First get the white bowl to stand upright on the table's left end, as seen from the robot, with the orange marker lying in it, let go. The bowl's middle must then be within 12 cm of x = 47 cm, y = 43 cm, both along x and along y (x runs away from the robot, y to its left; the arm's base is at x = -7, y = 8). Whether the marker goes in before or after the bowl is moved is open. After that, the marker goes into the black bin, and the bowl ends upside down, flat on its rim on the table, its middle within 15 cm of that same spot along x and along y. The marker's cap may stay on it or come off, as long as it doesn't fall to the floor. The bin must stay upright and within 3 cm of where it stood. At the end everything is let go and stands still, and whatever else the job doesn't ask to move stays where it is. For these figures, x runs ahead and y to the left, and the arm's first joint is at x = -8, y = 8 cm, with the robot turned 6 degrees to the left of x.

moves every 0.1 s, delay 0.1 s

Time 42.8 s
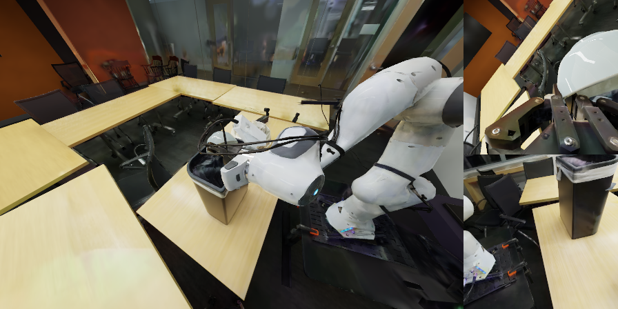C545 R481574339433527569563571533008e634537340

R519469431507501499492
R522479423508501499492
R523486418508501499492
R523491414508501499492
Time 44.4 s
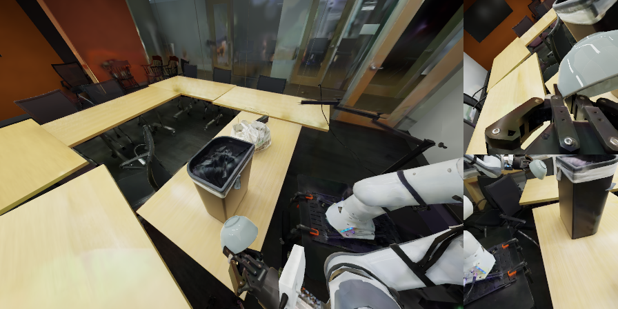C545 R496617271423522560558562553008e640543274

R489585496507495504492e487565430
R488582496507495505492e486569436
R487579495507495505492
R485573494506496505492
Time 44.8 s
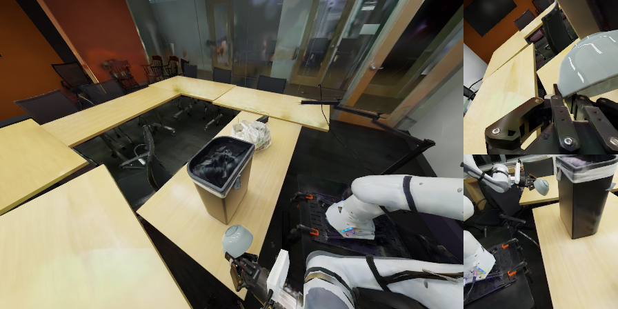C545 R496650272420520557556559558008e635561255

R483568493504497505492
R481560492503497505492
R481555492502498505492e484562476
R483545491501498505492e487554482
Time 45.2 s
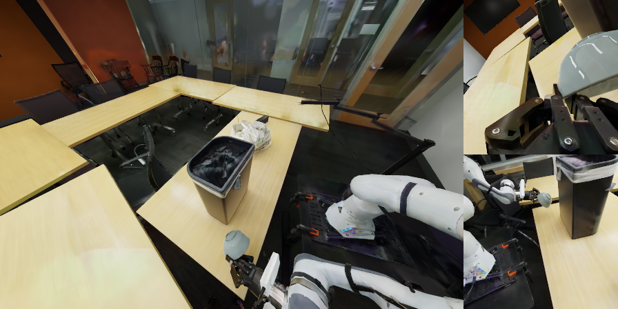C545 R495671273420518557555558560008e631577245

R484537490501498505492
R486521488501498505492
R488509488501498504492
R489496487500499504492
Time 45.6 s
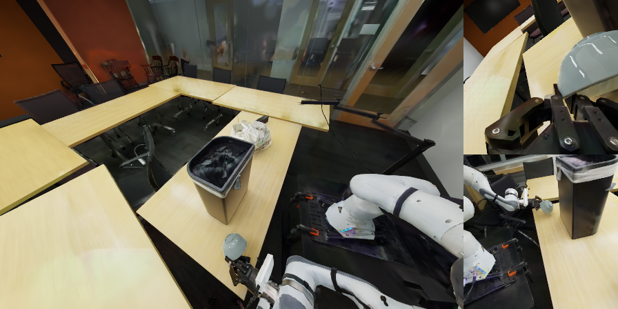C545 R493686274419516556554557562009e627591241

R492493489499499503492
R493492490498500503492
R494492490
R494492490
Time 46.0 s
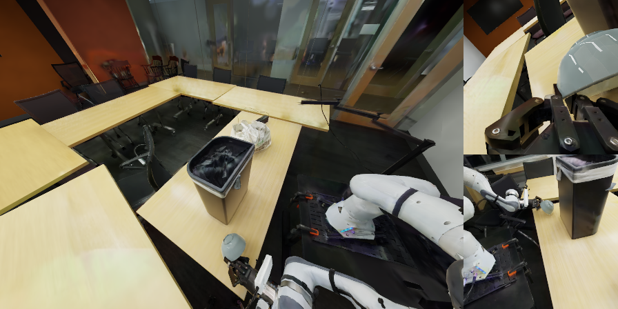C545 R492686273419515556553557562009e627593240

R495492490
R495493491
R497493494
R499494497
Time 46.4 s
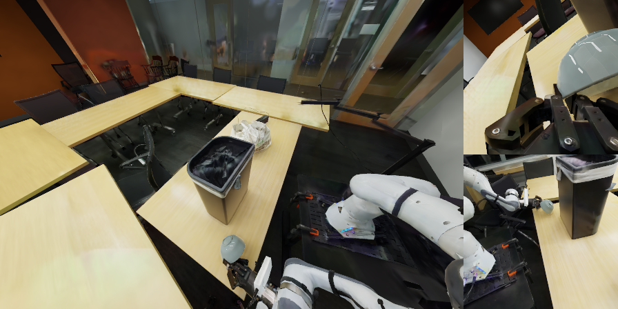C545 R491686271418515555552559561009e626593241

R500494500
R501494501
R501495502
R501496501
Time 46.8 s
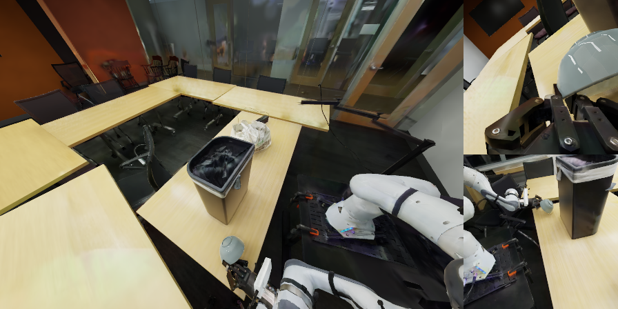C545 R491685271418514555552560561009e626593241

R501497501
R502498500
R502498500
R502498500
R502499500
R502499500
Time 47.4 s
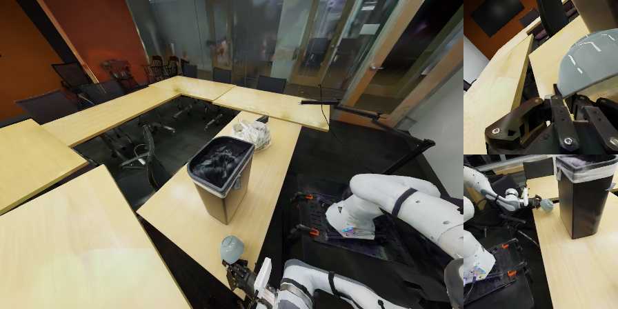C545 R490685271418514556552560561009e626593241

R502499501
R502500501
R502500501
hold
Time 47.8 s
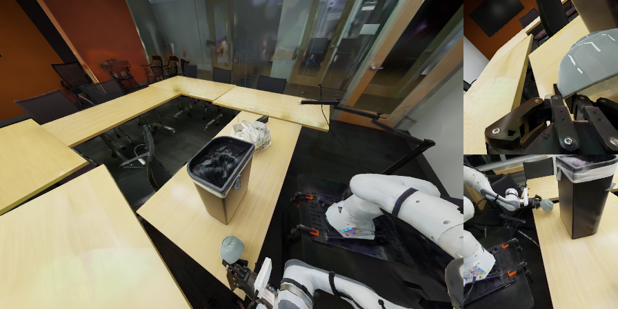C545 R491685271418514556552560561009e626592241

hold
hold
hold
R499500497500499499540
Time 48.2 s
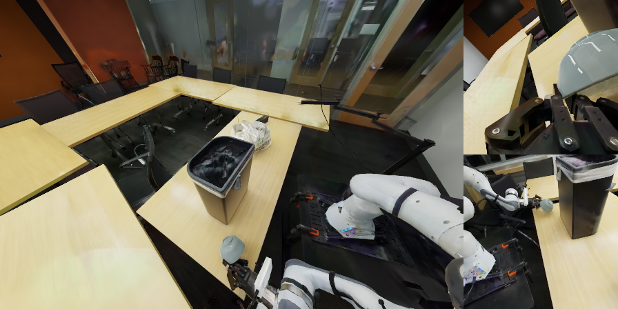C545 R491685271418514556552560561009e626592241

R498501495500499498540
R497503491499499497540
R496505488498499497540
R495508486496500496540
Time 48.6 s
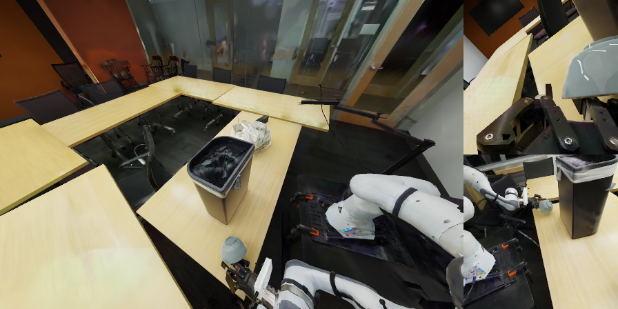C545 R491684270418515556553558562033e626591241

R494512485495500495540
R496516486494500494539
R497519487493501493530
R500523489492501491521
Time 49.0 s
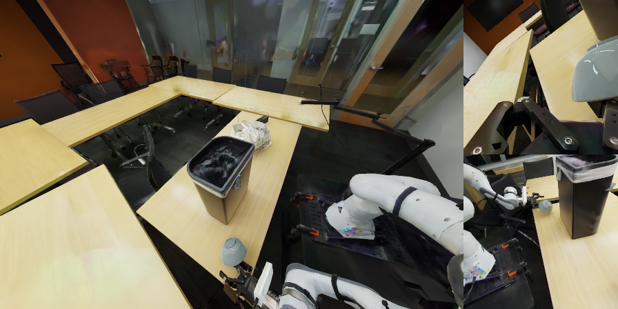C545 R491684266418518555554558562068e626589242

R502525489491501490512
R504525489491501489500
R505524488491501489500
R507523487491500490500
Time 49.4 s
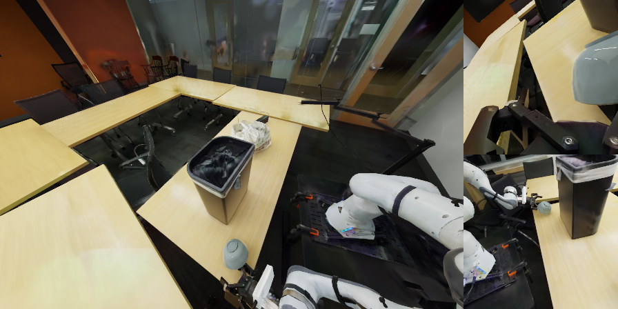C545 R493688263420527554559556558085e624587243

R509521486491500490500
R511520487491500490500
R513518487491501490500
R515516487492501492500
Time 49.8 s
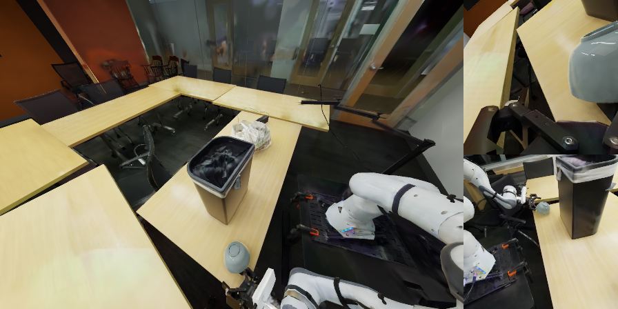C545 R495691260422534553562555556085e623584245

R517514485493501493500e503493502
R520510483494501494500
R522506481495501495500
R524488479495500495500
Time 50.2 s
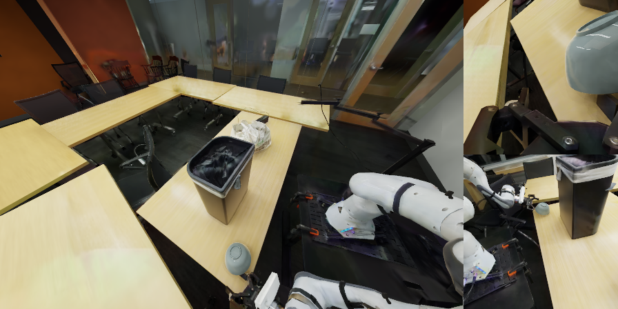C545 R499692256424539552565554554085e624581246

R525470480495500495500
R525453482495501494500
R525443485494502493500
R523449489494502493500e521450527
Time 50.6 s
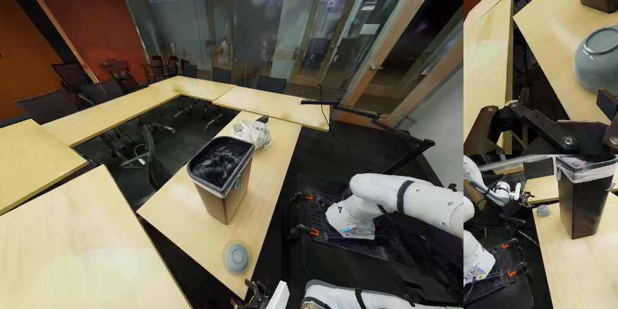C545 R505681248425543550566553553085e630571249

R522457492494502493500e519458525
R517477497496501495500
R512493500497501497500
R507504502
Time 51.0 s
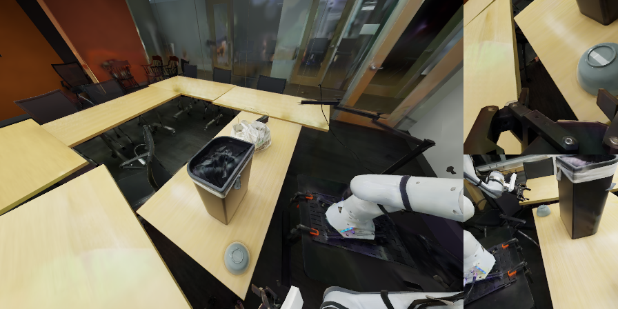C545 R509669245427549549569552551085e633560256

R503507502
R501507500
R500506499
R499505498
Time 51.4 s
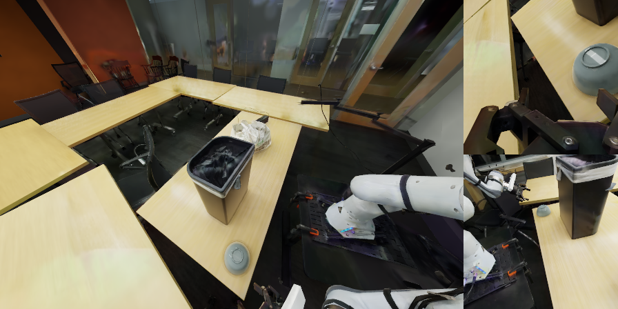C545 R511669246429550549570551550085e634558257

R498504498
R497504497
R497504498
R497503498
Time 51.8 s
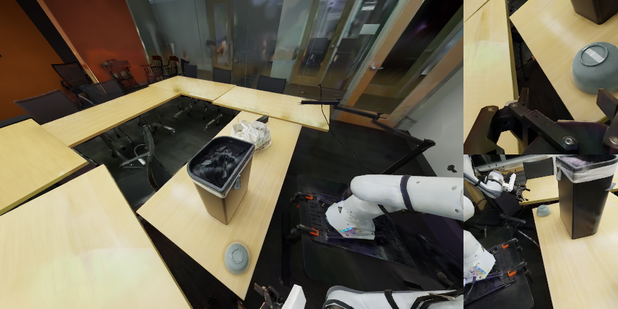C545 R511670246429550549570551549085e635559256

R497501498
R497500498
R498499498
R498499498
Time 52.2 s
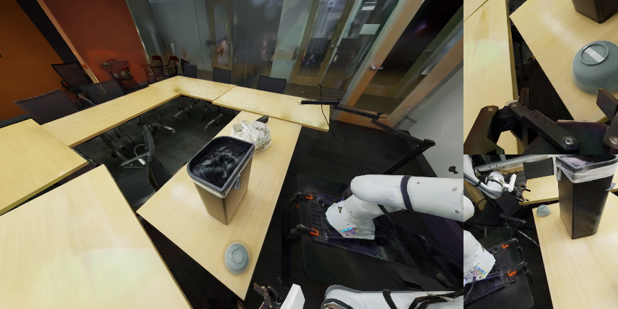C545 R511671246429550549570551550085e635559256

hold
hold
hold
hold
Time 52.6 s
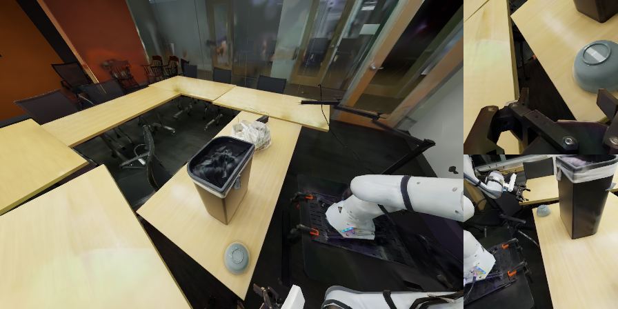C545 R511670245428550548570552550085e635560255

hold
hold
hold
hold
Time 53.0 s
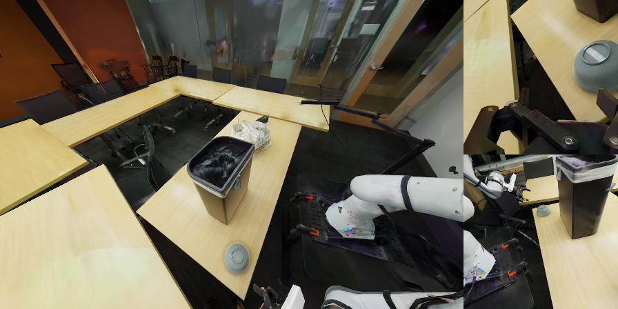C545 R511670246428550548570552550085e635560255

hold
hold
hold
hold
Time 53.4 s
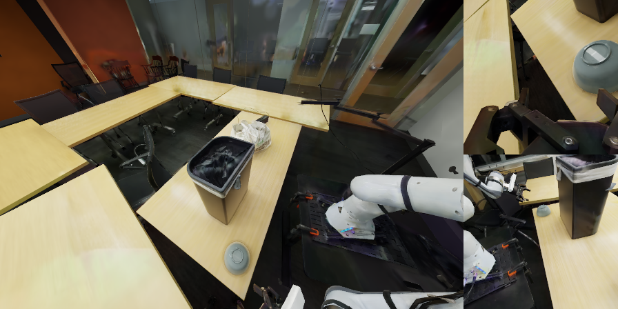C545 R511670246428550548570552550085e635560255

hold
hold
hold
hold
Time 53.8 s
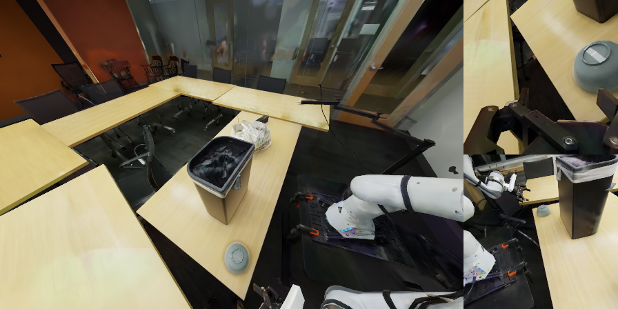C545 R510670246428550549570552550085e635560255

done
